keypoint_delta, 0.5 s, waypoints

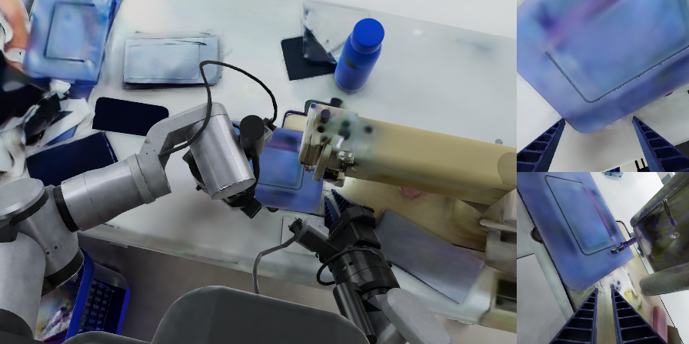R 127 1115 202, -26 56 79, 54 -59 60, 19. L -60 1119 214, 2 100 2, 75 -1 -66, 87. Camera 1134, 0 98 22, 100 0 0

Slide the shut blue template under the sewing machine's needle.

R510500498497503496502498502 L509500498502500497495500503
